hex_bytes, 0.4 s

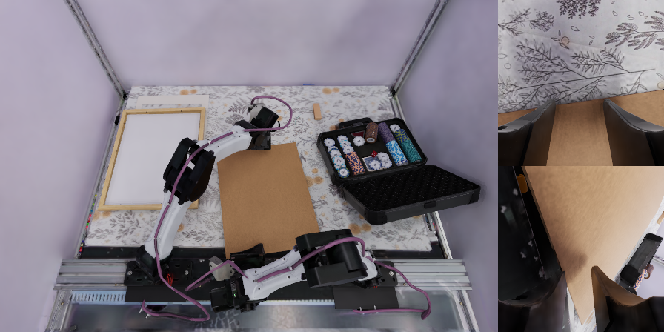R 7 931 242, -6 62 78, -1 -78 62, 26. L 7 933 639, 1 79 62, 100 -1 -1, 49. Camera 954, -2 86 50, 100 2 0

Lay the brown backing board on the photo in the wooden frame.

7F08B681E78F7F77D7B488008008008008008006E9
